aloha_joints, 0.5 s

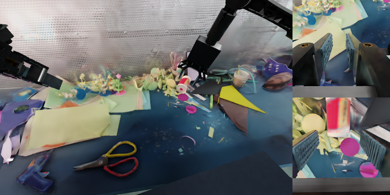R joints 21 37 -80 96 92 73, 575 -359 82, 28 8 -96, -67 -69 -25, 64. L joints -58 49 -94 57 -90 151, 410 120 284, 47 -33 -82, -57 -82 0, 21. Torso joints 0. Base. Head -16 42. Camera 104 -15 466, 71 -21 -67, -28 -96 0
[-1.008, 0.863, -1.640, 0.989, -1.566, 2.644, 0.25, 0.368, 0.644, -1.400, 1.680, 1.609, 1.281, 0.76, 0.000, 0.000, 0.000, 0.000, -0.288, 0.733]

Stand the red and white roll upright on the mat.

[-1.008, 0.863, -1.640, 0.989, -1.566, 2.644, 0.27, 0.325, 0.674, -1.298, 1.735, 1.604, 1.233, 0.78, 0.000, 0.000, 0.000, 0.000, -0.287, 0.731]
